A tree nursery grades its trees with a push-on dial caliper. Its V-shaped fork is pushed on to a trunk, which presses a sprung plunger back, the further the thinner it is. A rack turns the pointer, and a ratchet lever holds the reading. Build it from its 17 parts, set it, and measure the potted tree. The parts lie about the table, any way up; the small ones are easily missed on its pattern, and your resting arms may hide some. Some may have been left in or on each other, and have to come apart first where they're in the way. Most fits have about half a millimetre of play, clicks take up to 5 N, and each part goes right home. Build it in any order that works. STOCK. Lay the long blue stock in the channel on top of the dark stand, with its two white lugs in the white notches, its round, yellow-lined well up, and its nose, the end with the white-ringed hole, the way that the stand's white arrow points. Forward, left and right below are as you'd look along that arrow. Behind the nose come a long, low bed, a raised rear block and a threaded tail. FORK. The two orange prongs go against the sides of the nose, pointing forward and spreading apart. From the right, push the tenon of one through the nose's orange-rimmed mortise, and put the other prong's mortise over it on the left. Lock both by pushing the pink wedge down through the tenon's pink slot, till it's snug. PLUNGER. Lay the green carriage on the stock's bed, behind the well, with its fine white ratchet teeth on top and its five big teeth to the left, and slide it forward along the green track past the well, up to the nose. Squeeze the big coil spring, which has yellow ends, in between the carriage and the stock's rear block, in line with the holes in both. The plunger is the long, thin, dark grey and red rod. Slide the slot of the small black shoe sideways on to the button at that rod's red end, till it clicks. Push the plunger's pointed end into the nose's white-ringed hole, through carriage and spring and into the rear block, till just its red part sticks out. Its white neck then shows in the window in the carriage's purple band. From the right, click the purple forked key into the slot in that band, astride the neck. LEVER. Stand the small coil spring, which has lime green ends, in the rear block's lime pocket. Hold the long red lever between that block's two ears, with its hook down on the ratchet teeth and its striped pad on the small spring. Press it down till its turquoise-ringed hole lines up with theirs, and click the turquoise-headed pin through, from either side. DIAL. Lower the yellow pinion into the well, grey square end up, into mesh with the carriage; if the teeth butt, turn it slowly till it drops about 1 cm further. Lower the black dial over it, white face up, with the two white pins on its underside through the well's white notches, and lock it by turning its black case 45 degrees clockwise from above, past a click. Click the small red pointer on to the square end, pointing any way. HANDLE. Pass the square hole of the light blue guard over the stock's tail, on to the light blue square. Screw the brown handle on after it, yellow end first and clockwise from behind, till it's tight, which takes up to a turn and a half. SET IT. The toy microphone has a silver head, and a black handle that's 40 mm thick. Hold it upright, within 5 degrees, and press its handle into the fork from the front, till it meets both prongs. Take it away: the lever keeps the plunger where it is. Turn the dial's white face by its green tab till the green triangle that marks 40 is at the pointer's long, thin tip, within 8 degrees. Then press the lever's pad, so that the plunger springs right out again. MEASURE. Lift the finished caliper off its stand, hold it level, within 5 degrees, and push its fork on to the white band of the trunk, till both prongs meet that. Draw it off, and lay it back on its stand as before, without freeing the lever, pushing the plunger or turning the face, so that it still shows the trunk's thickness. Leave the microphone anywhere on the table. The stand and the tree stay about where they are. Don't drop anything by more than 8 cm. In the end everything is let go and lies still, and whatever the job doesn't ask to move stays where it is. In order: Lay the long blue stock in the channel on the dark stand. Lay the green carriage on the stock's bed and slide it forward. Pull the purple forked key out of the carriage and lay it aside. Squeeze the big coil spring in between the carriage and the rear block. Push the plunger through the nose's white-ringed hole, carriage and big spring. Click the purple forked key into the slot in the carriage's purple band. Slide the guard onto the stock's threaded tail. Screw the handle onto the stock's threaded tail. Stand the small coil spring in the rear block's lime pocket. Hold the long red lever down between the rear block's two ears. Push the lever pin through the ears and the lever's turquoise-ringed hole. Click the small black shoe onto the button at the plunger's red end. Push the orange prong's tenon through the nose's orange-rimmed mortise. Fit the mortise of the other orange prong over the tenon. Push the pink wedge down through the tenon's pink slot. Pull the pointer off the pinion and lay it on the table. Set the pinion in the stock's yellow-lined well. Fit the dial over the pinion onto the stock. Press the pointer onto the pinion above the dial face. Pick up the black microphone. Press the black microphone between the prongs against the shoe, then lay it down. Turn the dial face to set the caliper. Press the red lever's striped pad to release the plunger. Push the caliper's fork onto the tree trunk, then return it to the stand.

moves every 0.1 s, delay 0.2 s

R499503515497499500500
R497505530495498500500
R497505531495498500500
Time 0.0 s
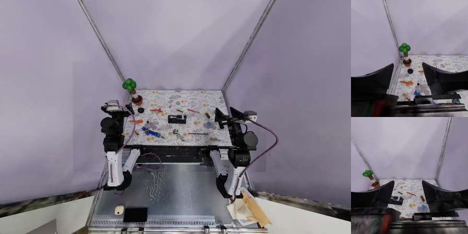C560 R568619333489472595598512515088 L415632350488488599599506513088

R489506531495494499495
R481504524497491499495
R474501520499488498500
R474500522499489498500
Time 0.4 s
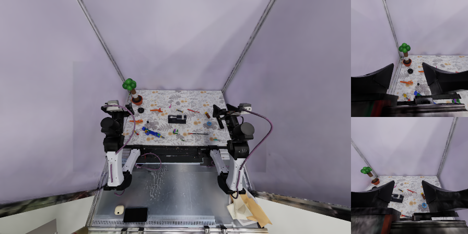C560 R566623342485482597597514518086 L415632350488488599599506513088

R478505528498492497500
R477509532497493497500
R477510531497494497500
R474509528497493497500
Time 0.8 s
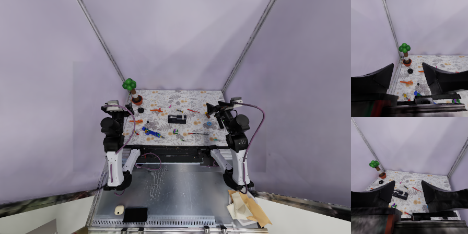C560 R557627350471490595594514531084 L415632350488488599599506513088

R473508525498494497500
R472508523499493497500
R470508520500493496494
R470509518500494496494
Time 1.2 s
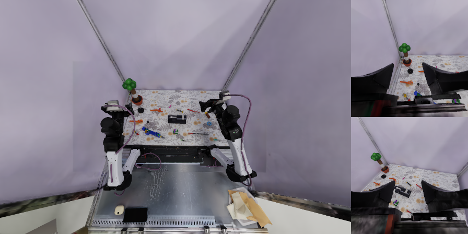C560 R547635359461501592591515539084 L415632350488488599599506513088

R468510517500493496495
R467512515500494496500
R468511513500494497500
R467511512501494497500
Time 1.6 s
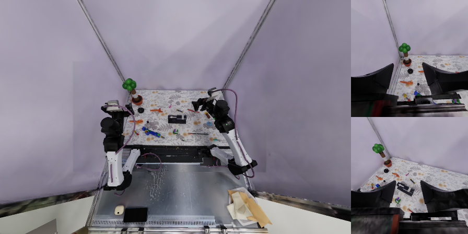C560 R535643365452511587587514546078 L415632350488488599599506513088

R467512511501494497500
R467514509501494496500
R466514507501493496500
R466514505501493496494
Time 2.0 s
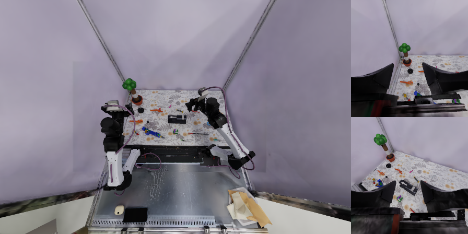C560 R524651368445519581584514553078 L415632350488488599599506513088

R466515504501493496494
R465515502501494496500
R465516500502494496500
R465516499502494497500
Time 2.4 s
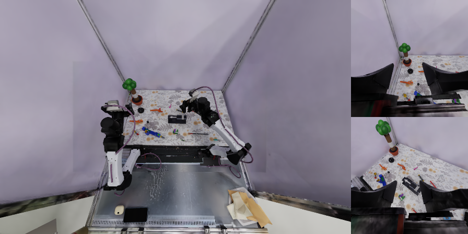C560 R513660369439528574579512560073 L415632350488488599599506513088

R467516498502494497500
R467517497502494497500
R467517495502493497500
R467518494502493496500
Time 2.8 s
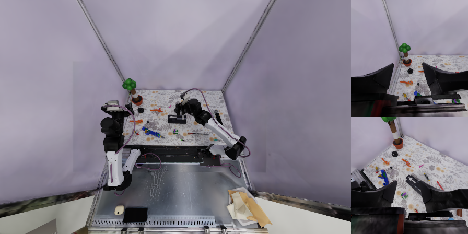C560 R501669367434535567574511566072 L415632350488488599599506513088

R467518492503493496495
R467519491503493496495
R468518490503493497500
R469519489503494497500
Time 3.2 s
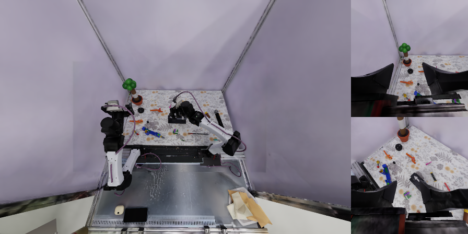C560 R491679364431542559568510573070 L415632350488488599599506513088

R470520487503494497500
R470520486503494497500
R471520485503493497500
R472520485503493497500
